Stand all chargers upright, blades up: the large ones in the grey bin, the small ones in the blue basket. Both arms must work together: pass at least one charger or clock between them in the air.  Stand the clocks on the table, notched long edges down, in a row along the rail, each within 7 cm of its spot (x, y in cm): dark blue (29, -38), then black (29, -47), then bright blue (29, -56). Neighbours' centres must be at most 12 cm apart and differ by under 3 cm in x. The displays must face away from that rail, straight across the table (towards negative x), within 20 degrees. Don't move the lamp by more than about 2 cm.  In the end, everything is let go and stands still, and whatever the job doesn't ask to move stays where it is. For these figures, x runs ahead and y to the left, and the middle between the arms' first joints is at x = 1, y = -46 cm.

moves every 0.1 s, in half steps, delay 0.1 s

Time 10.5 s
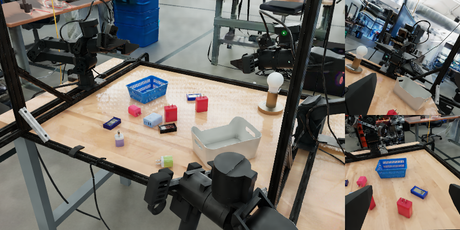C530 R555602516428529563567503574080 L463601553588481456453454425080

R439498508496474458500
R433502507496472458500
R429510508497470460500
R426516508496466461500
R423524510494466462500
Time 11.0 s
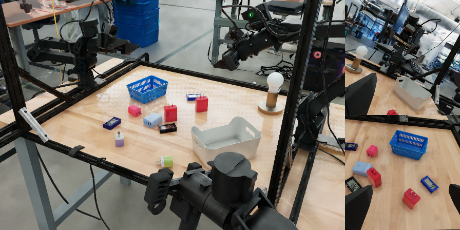C530 R538604518432559543544486589080 L463601553588481456453454425080

R424532509494466462500
R425540506494464465500
R426548505493464468500
R430552503493466470500
R434558499492468473500
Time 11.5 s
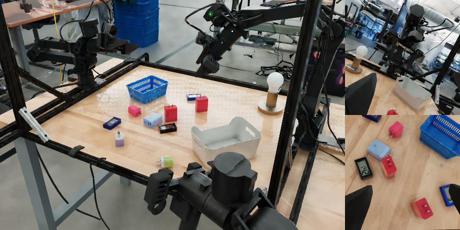C530 R520614520443580519510483598080 L463601553588481456453454425080

R440560497491468474500
R445560496490470477500
R452560493490472480500
R460558493491476484500
R467552492492478486500
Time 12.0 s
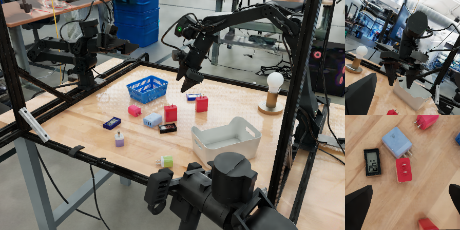C530 R506629518458591498481493598080 L463601553588481456453454425080

R472546493493482488500
R480538493496486491500
R486528495495490494500
R493516498498494497500
R496504501
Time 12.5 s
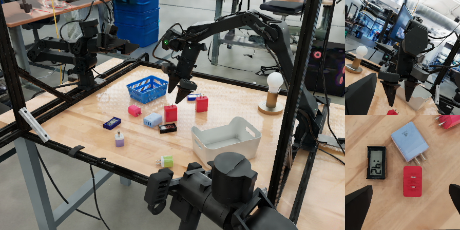C530 R501639516466593488468500595080 L463601553588481456453454425080

R498500501
hold
hold
hold
R501510504500504500473
R499520508500506500473
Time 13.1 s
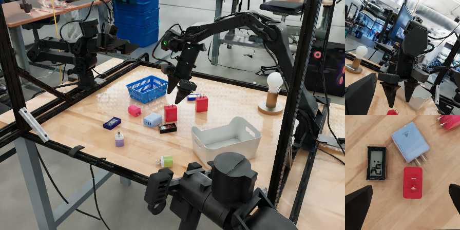C530 R500639516466593488468500595075 L463601553588481456453454425080

R498524507500506500483
R496524505
R498524504
R498524501
R497524500
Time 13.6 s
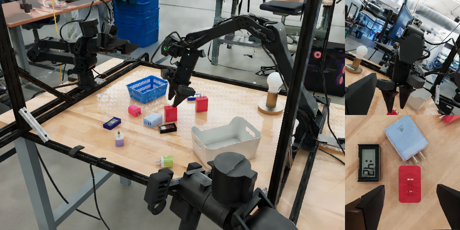C530 R500646518466593489471500596053 L463601553588481456453454425080

R497526500
R497524500
R497524500
R496518498
R497514500
